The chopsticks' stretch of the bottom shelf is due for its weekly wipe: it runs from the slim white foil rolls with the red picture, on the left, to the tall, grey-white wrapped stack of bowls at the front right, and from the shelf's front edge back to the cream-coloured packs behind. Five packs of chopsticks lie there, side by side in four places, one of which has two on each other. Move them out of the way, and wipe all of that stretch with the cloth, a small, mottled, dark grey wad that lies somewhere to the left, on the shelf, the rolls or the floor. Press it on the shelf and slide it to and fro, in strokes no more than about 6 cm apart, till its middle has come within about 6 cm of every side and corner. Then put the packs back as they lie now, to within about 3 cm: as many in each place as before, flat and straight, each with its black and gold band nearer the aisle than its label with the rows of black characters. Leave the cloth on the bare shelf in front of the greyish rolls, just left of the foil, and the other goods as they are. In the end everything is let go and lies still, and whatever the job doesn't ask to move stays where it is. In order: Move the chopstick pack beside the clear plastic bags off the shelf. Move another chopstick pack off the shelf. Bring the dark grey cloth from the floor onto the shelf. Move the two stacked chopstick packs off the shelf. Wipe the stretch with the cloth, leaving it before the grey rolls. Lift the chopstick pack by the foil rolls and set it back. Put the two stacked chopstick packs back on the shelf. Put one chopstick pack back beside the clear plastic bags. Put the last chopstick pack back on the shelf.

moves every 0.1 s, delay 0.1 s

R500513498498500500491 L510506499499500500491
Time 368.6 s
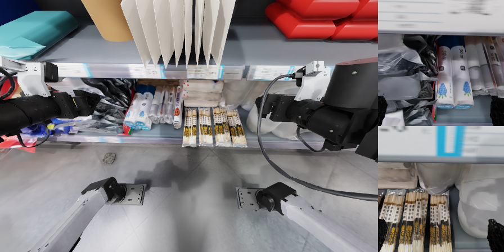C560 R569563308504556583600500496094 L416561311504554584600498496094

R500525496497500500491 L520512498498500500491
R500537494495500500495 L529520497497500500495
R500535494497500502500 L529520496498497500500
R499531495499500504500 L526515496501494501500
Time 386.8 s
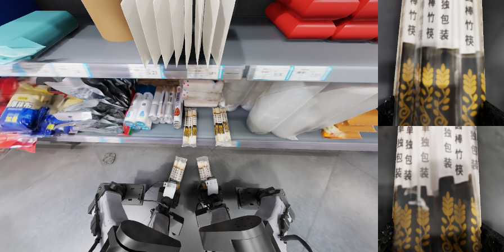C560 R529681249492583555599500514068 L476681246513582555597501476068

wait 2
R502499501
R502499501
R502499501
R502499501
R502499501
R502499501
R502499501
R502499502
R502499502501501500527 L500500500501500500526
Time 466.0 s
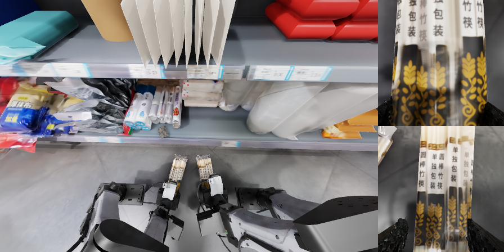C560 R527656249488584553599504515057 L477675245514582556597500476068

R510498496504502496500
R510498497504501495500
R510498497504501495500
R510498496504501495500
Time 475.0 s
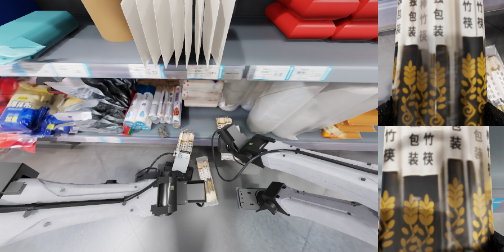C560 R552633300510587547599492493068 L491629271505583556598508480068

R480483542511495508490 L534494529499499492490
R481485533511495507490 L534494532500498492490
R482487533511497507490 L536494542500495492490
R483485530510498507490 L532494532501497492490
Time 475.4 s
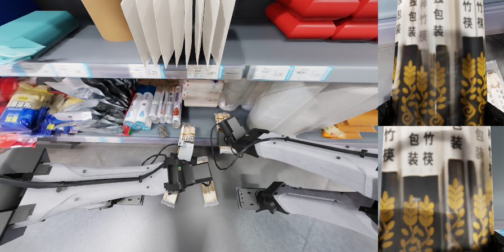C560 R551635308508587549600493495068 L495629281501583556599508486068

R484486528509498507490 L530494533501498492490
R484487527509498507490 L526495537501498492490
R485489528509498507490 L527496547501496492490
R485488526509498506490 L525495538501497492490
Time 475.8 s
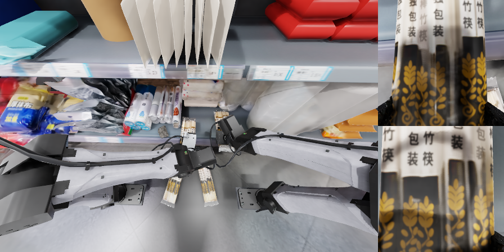C560 R551636311507586550600494496068 L497629291498583555599508491068

R486488523508498506490 L522497536502499492490
R486489521508498506490 L518499536502500492490
R487490520507499506490 L516500539502499492490
R487490520507499505490 L517498537502499491490
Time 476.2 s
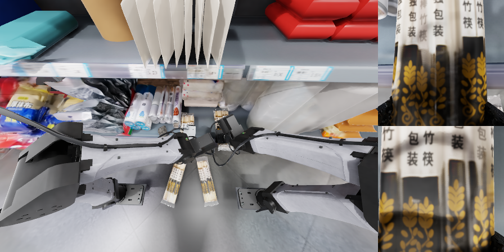C560 R550637312506586551600495496068 L497631300495584554599509496068

R487492519507499505490 L521500530503501491490
R488493517507499505490 L524503524503502491490
R489494516506499505490 L524505522503502491490
R490494516506499504490 L524503521503502491490
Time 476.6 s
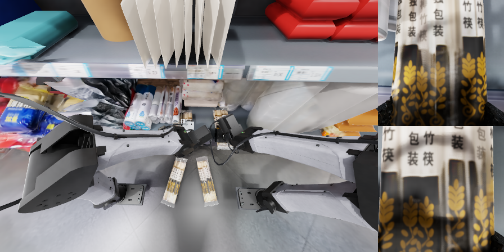C560 R550637314505585552600496497068 L495634307493584554600509497068

R491495515506499504490 L524501519503502490490
R491495514505499504490 L523500517503502490490
R491495513505499504490 L523502516503501491490
R492496512505499504490 L521504515503501491490
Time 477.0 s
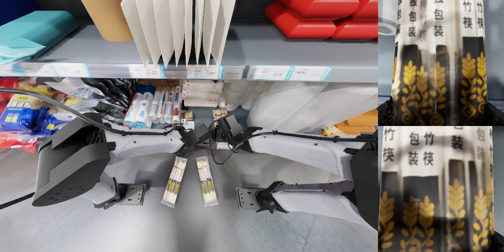C560 R549637314505585553600497497068 L496636309494584554600509497068

R492496512505499504490 L520505514503501492490
R492496512505499503490 L518504513502501492490
R492496511505499503490 L517503511502501493490
R492496511504499503490 L515502509501501494490
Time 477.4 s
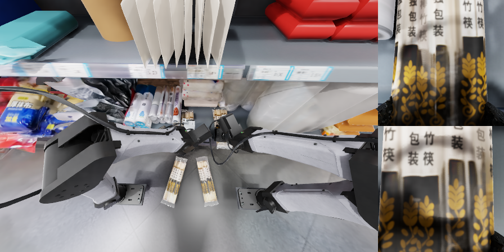C560 R549637315504585553600497497068 L498637310496583555600507497068

R493496511504499503490 L515502509501501494490
R493496511504499503490 L514502508501501494490
R493496511504499503490 L515502508501501494490
R493496511504499503490 L514501507501502494490
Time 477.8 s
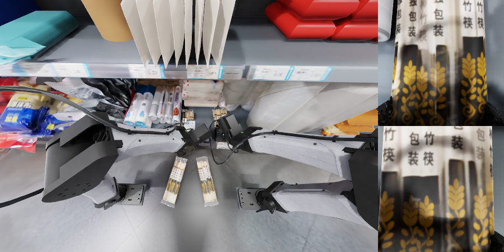C560 R549637315504585553600497497068 L498638311497583556600506497068

R493496511504499503490 L511499505500502496490
R493496511504499503490 L508499503500501497490
R493496511504499503490 L506499501
R493496511504499503490 L504499500
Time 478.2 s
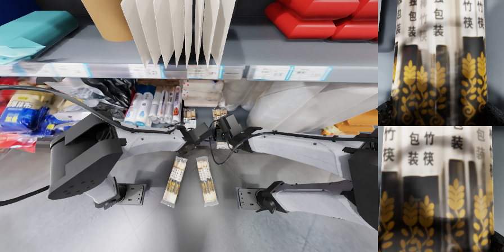C560 R549637315504585553600497497068 L501638312500583556600502497068

R493496511504499503490 L502498500
R493496511504499503490 L501499499
R493496510504499503490
R493496510504499503490
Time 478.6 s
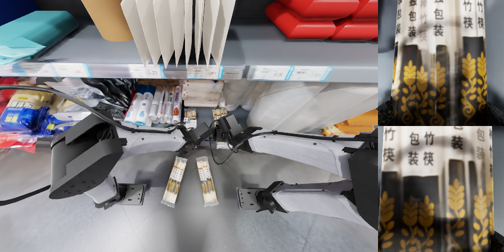C560 R549637315504585553600497497068 L501638312501583556600501496068

R493496510504499503490
R493496510504499503515 L500499500500500500515
R493496510504499503515 L500499500500500500515
R493496510504499503514 L500499500500500500513
R493492511505500504500
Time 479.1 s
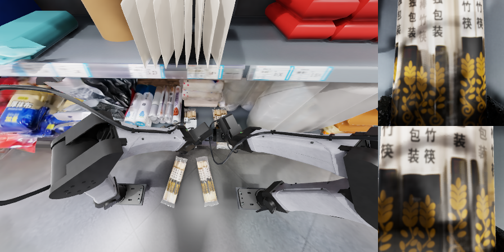C560 R549638315504585553600497497081 L501638312501583556600501496082

R494492509504500503500
R495493507503500502500
R496494505502500502500
R497495504
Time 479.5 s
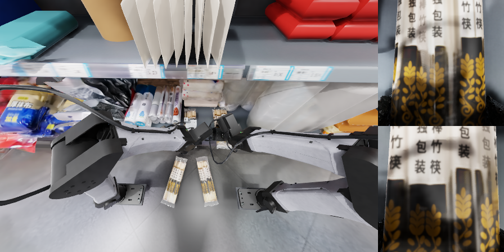C560 R548637316503584555600498497082 L502638312501583556600501496082

R498485503 L502489499
R499475502 L505479498
R501464499 L504465495
R504456495 L500455491
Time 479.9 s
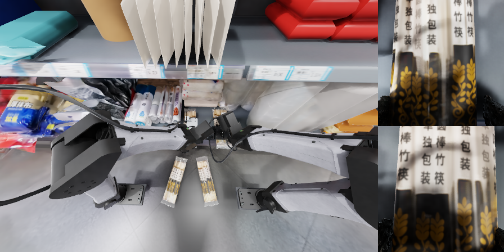C560 R547634318501583556600500497082 L503636313502583556600501496082

R507456485 L490456478
R511461475497500498500 L481460468
R514470468495500496500 L474470463
R513483458494500496500 L466487459499498503500
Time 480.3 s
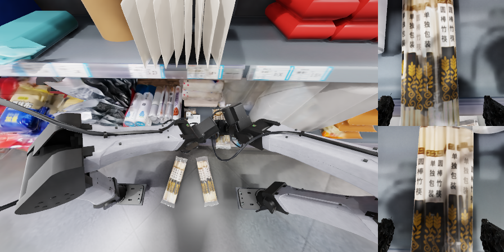C560 R547619318499580560600503497082 L505623308506582557600498494082

R509492451495500496500 L460500458499498505500
R507499444495501496500 L458505457500498505500
R512506454495503495500 L467502470501497504500
R513513455494504494500 L468505475502499502500
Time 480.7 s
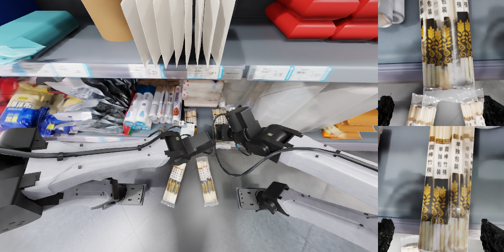C560 R545613307495580560600505502082 L497622295506584555600499491082

R511516454495504494500 L466510476502501502500
R507518447496503495500 L461517471502504502500
R511513460497504495500 L475509479503503499500
R508518467498504495500 L480511483504504497500
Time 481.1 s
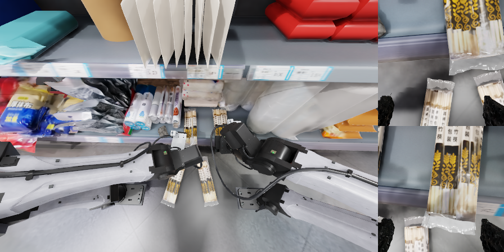C560 R542616294493582557600504506082 L487626286504585553599504487082

R503523470499503495500 L480516483504504497500
R497530466499500494500 L474524478503506498500
R501524476499501495500 L481517485503505498500
R499525482501502496500 L488519488504503497500
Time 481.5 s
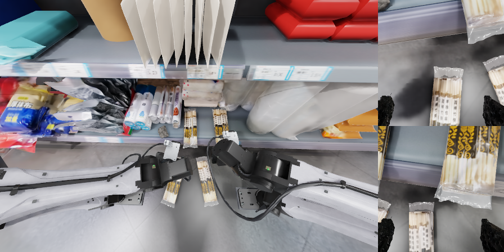C560 R538621285492583555599503510082 L480632279508585552598504480082

R494526483502501497500 L493524487504502496500
R487532479502498497500 L490534483504503497500
R493524486502500498500 L490527489503500498500
R497525488503502500500 L493528490503498498500
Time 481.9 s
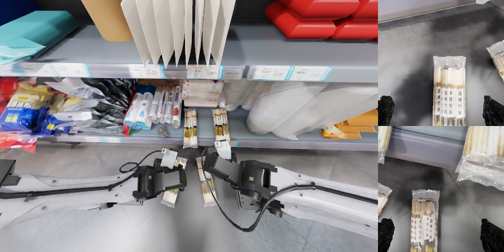C560 R533629278492584553599500515082 L478641273512585552596503474082

R498528488504503500500 L497529488504497496500
R498537483504501499500 L495538482503497497500
R502529488503502499500 L492529488503496498500
R505527490504504500500 L495521485504494496500
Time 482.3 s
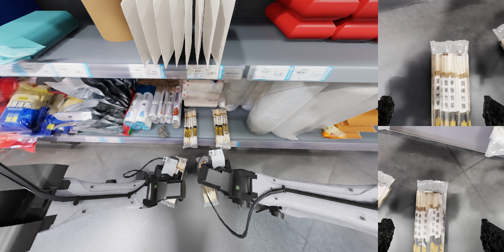C560 R529639273491585552598499518082 L477651267512585552596504471082

R505529490504505501500 L496517479504494495500
R508538485504504499500 L492521470504496497500
R512529489504504499500 L491515481503494497500
R509523486504505501500 L493511481503493496500
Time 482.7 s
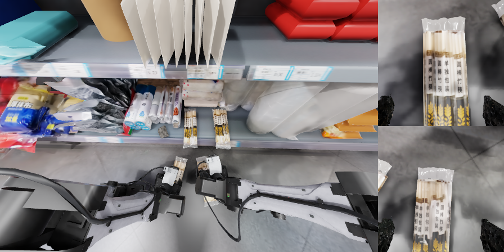C560 R528649268491585552598499519082 L477658258513584552595504470082

R507521481505505502500 L496510477504492496500
R510527473505504500500 L494513468504494497500
R514519482504505499500 L488509480504494500500
R513514484505506500500 L482505494505493502500
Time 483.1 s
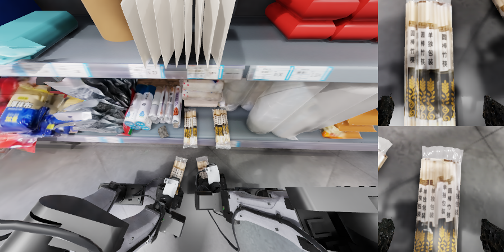C560 R527658259489585552598500521082 L480663246518584551595498470082

R511510483505507501500 L480502503505493503500
R512511480505505499500 L481503502506495504500
R512509483505505498500 L481502501506496505500
R514505491505506498500 L482501504506497505500
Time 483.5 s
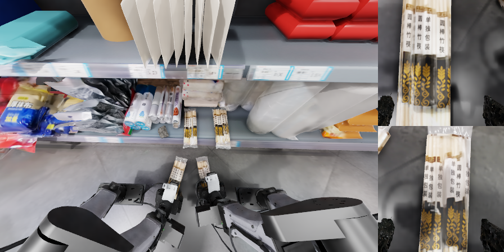C560 R525662251487585552598504519082 L480665242518584551596495474082

R518504495506505496500 L482500507506497505500
R521503499506505494500 L481500508506497506500
R522502500507504493500 L481500508506498506500
R523502502507503492500 L482500508506498506500
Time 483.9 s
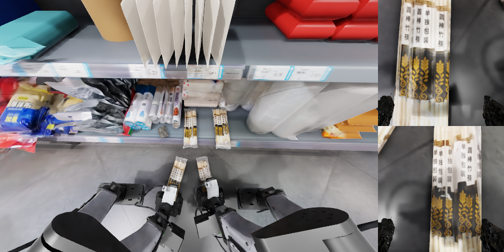C560 R523665245484585551598508517082 L480665240518584551597495475082

R524501503507503492500 L481499509506499506500
R525501504507503491500 L481500509506499506500
R524501504507502491500 L481499509506499506500
R524501505507502491500 L481499510506499506500
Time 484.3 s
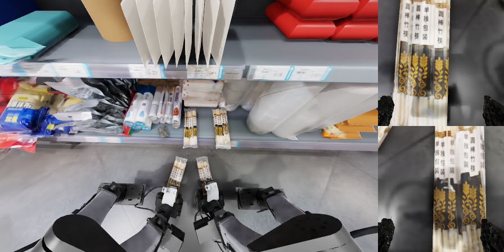C560 R523666242484585551598509516082 L480666239518584551597494475082

R525500508507502491500 L482499511506498506500
R526498511507502490500 L482499511506498506500
R525497511507501490500 L482499511506499507500
R525497511507501490500 L482499512506499507500
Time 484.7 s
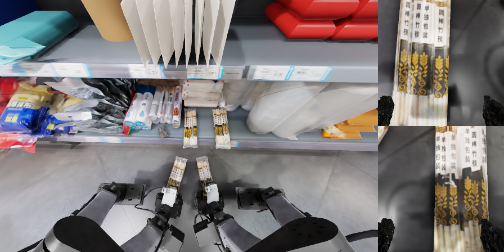C560 R523666241484585551598509515082 L480666239518584552597494476082

R524497511507501491500 L484498511505499506500
R523498511507501491500 L487498509504500504500
R520498510506501492500 L491498507503500503500
R516498509505500493500 L493499506
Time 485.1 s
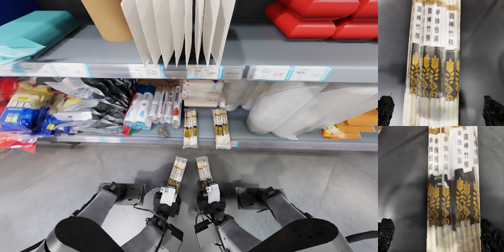C560 R526666242488584553599505514082 L477666240514583554597499476082

R511498507504500495500 L496499503
R507498504503500497500 L498500502
R505499503
R503500501
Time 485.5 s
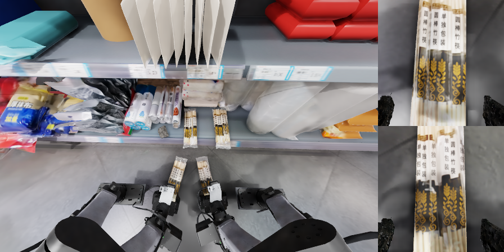C560 R529666244492582556599500514082 L475666242512582556597501476082

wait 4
L502500499
hold
hold
L502500499
hold
hold
L502500499
hold
L502500499
R495508505499499501513 L503508505500501499512
